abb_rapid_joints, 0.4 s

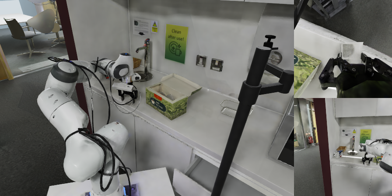R joints 46 62 -77 -102 64 107 -19, 144 623 5, 0 0 -100, -87 49 0, 73. Camera 88 -499 717, 14 84 -52, 99 -17 0
MoveAbsJ [46.3,61.7,-77.1,-101.6,64.1,106.7,-18.8], vmax, fine, tool0;
g_MoveTo 73.4;

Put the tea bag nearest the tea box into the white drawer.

MoveAbsJ [47.0,61.6,-77.4,-102.1,63.9,106.5,-18.9], vmax, fine, tool0;
g_MoveTo 24.2;
